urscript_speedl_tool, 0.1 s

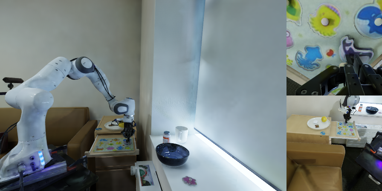R -127 511 1094, -6 100 -5, 75 8 65, 11. Camera 506, 0 13 99, 100 0 0

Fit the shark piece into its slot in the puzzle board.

speedl(in_tool([-0.004, 0.003, 0.004, 0.00, 0.00, 0.00]), a=5)
rq_move(255)
